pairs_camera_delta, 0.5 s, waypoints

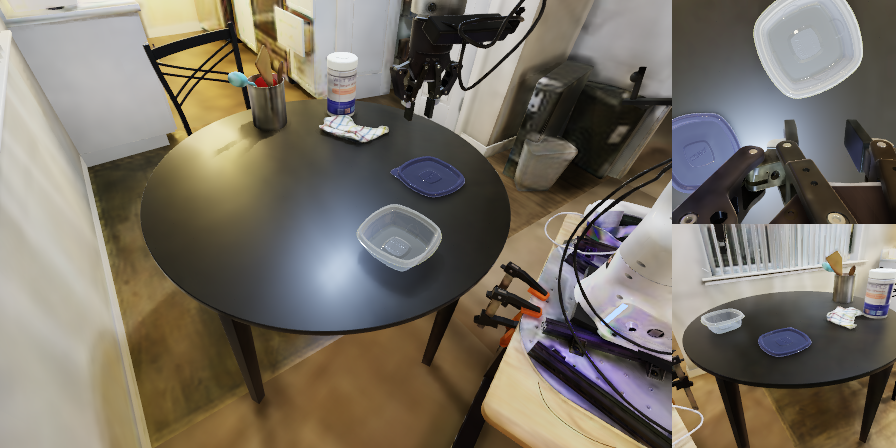R 164 -219 688, -2 77 63, -94 20 -27, 40. Camera 631, 2 -72 -69

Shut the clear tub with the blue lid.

position x=+41 y=-25 z=+187 rotation rx=+3.5 ry=+27.8 rz=+24.6 grip=+1
